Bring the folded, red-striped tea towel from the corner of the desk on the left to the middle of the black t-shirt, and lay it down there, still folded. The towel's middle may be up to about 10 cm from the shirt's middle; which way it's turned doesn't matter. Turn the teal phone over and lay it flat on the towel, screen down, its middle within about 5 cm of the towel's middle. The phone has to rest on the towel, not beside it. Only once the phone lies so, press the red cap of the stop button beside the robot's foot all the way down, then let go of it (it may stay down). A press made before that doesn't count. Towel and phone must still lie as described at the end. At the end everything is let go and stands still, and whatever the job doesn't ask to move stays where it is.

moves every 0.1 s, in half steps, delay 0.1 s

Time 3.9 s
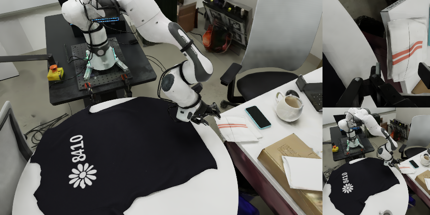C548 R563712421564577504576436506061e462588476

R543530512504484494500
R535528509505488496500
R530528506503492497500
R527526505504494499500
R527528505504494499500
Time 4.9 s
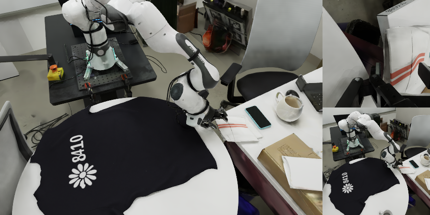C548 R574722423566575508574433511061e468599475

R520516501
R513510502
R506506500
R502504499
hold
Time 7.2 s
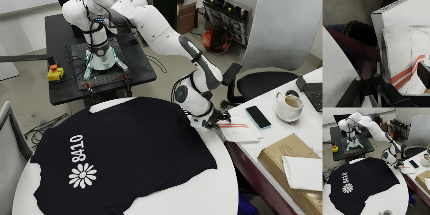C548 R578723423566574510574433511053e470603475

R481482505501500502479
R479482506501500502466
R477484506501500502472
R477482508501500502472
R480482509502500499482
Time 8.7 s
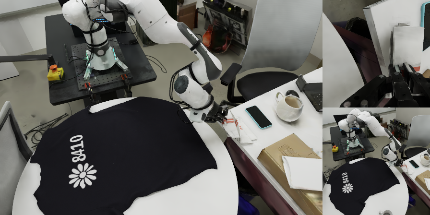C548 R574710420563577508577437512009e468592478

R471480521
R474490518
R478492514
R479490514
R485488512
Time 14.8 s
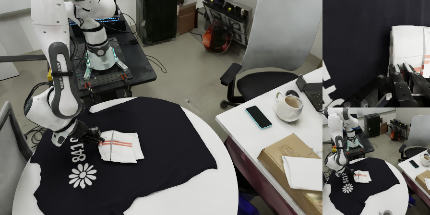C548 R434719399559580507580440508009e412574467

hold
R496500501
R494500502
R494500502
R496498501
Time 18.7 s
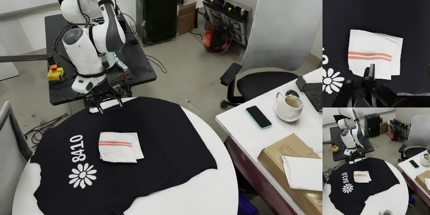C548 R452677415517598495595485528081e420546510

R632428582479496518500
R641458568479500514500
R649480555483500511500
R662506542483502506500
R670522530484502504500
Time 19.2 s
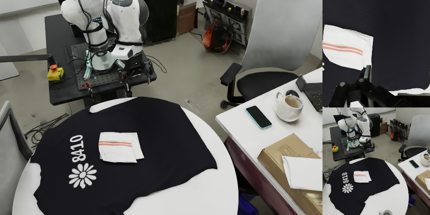C548 R480666431508598481594499535087e420543526

R681536520485504501500
R692544514487504500500
R698548507489504500500
R704550505491504499500
R707552502490504497500
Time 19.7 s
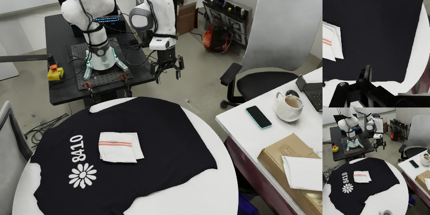C548 R512670440507595470592505538087e430545519

R707552502489504500500
R700558500487506500500
R697562499487506500500
R690572495485504499500
R684580491485502499500
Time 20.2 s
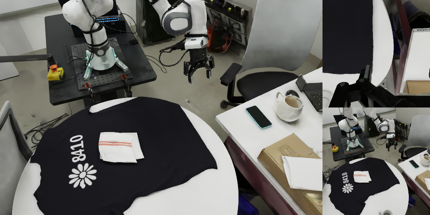C548 R549676448512592462591504541087e448555505

R677592489484502497500
R674598488483500493500
R670606488482498492500
R667610486481498490500
R668612488481496488500
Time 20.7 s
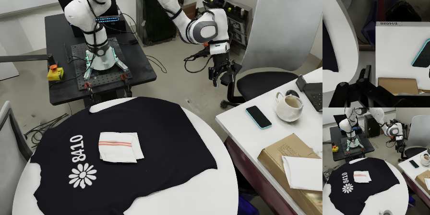C548 R579689454520588456589503546087e469572501

R671612490480496486500
R673612491480494486500
R676614492481494483500
R630588483484496486500
R583564472488502491500
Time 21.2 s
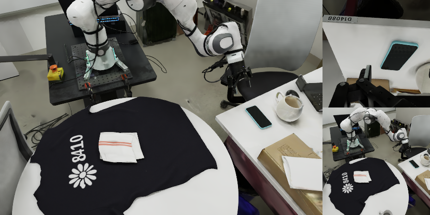C548 R607705460530582451585501553087e485595503

R542538464492504495500
R521518458492506496500
R510512462493506498500
R504514469494506500500
R502516476496504501500
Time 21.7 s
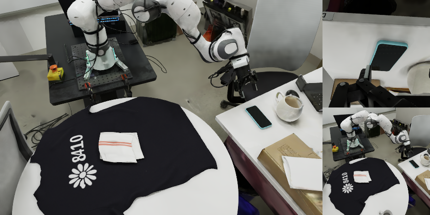C548 R615710458533579449584499554087e490607504

R501514485
R501506491
R501500496
R500496500
R499494503
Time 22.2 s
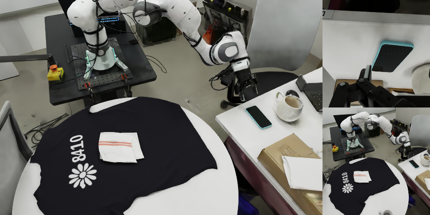C548 R615712455532578447585500552087e490611504

R497496503
R496498506
R496498506
R505514492487504494500
R513528478476508487500
R522542467466512482500
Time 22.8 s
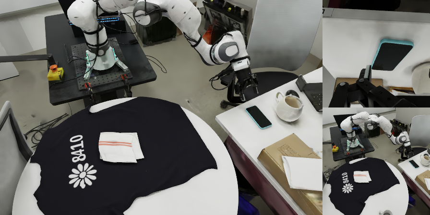C548 R615712455533576444586501552087e491612505

R531554461462514478500
R538556463464512477500
R543554465466510476500
R538546476476506481500
R531540487484502486500
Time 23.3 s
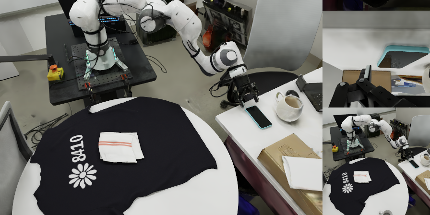C548 R617721449533560427590503543087e494627511

R525534493491500488500
R519530495495498491500
R516520496497498492500
R511514496
R509508495499498496468
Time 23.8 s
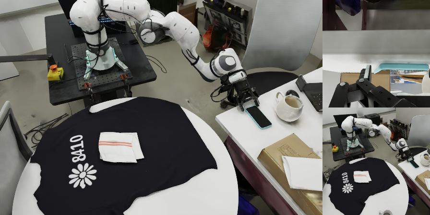C548 R620727448535555424591501542087e492641512

R506504494499498498468
R504504494499498498470
R501508496502498499481
R501508496503498501484
R499506498503498501484
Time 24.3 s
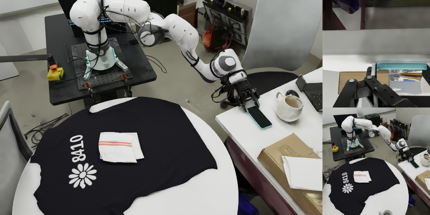C548 R621727447536553423591500543072e492644512

R492488503503498501484
R487470505
R480452509
R475434513
R472418516
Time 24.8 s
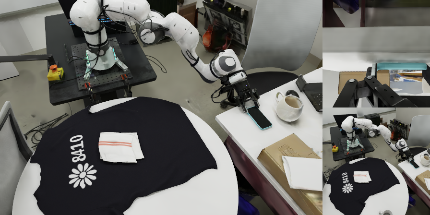C548 R620726447536554424590501543072e492640512

R467410520
R469428520
R471448519
R474468518
R478478516
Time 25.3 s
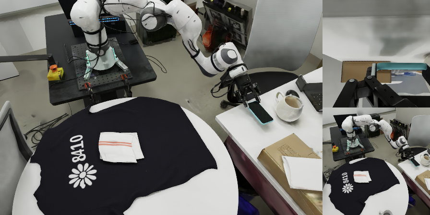C548 R618716447536554424590501543072e494626513

R484480514
R484482510
R481488507
R479502501
R476514498
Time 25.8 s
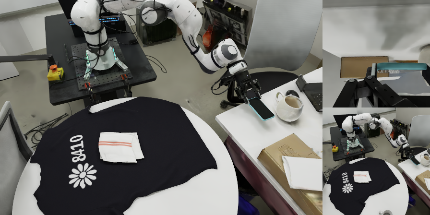C548 R619712449538553424590499544072e495620515

R482522498
R489518498
R497510499
R506502500
R508498499
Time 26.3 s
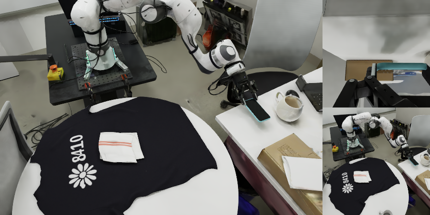C548 R615714449536555424590501543072e494618515

R508498499
R508498499
R508498499
R508498499
R506500500
R504504499
R502506499
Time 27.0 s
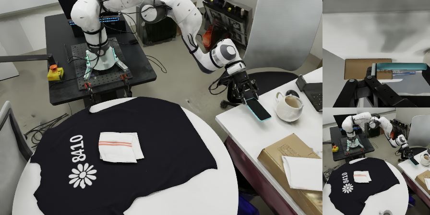C548 R616713449536554424590500543072e494618515

R502506499
R502506499
R502504499
hold
hold
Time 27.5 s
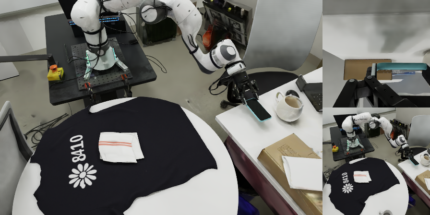C548 R616714449536554424590500543072e494618515

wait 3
R497500497
R497500497
R455474488514496510490
R414446480530490519490
R376420475546484526490
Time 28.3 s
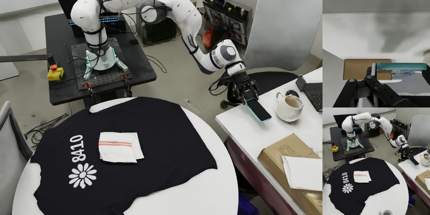C548 R615713448537556425589501545072e493616513

R346396475554482532490
R327388486557480535490
R319394504558476538490
R317412517558472543490
R320426520557468545490
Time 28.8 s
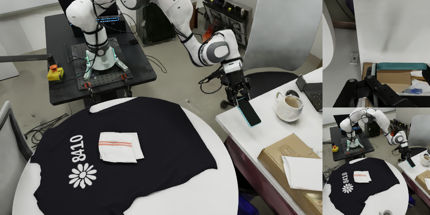C548 R595698435530581449584503554072e480590497

R319440512554466551490
R321450505552464556490
R327456498551462558490
R336462493551460558490
R347466489551460558490
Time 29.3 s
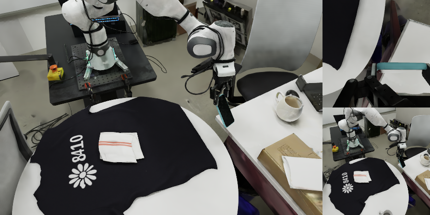C548 R564687428507598483570507571072e460576484

R360466482550462556490
R369472479547464553490
R375482477544468552490
R376494475538470552490
R372502470534472552490
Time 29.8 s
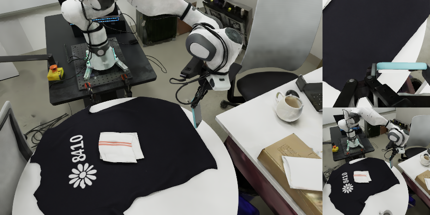C548 R534681421472596508547507588072e457579478

R368506465525474553490
R366508463520474555490
R363510467513474555490
R361510467511474554490
R359508468508474552490
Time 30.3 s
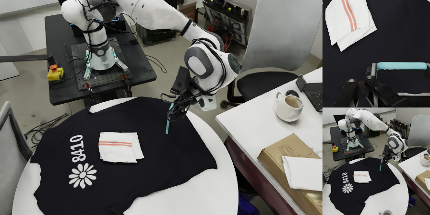C548 R507684413442580515529504596071e460589473

R354506467506474553490
R349504469504472554490
R346504473504472554490
R344502475504472554490
R343498478504472554490
